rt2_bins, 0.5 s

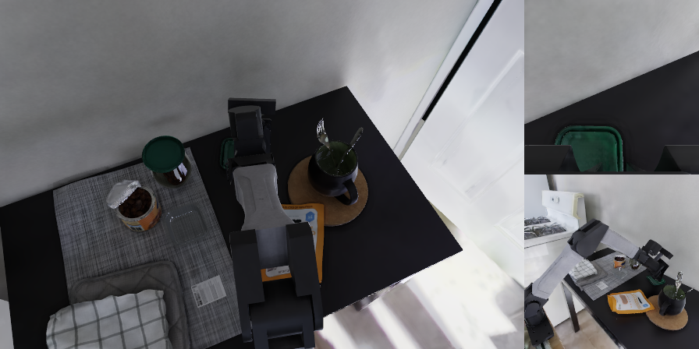R 589 -157 39, 70 -31 -64, -40 -92 -1, 26. Camera 152 -6 780, 44 -18 -88, -37 -93 0

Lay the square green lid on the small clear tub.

0 132 126 116 128 128 128 165
